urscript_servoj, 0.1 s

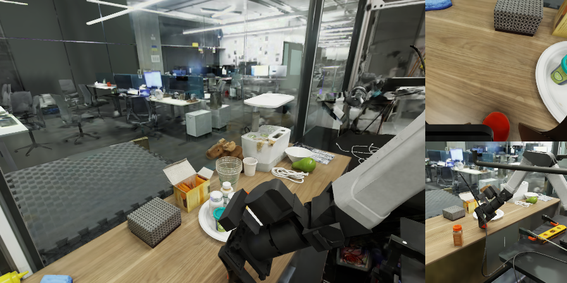R joints 17 125 67 15 0 0, 475 148 40, 69 21 -69, 29 -96 0, 71. Camera 300 416 472, 63 -69 -36, -75 -66 -2
servoj([0.3038, 2.1887, 1.1695, 0.2534, 0.0070, -0.0005])
rq_move(9)

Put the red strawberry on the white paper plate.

servoj([0.2969, 2.2154, 1.1740, 0.2914, -0.0046, -0.0005])
rq_move(10)
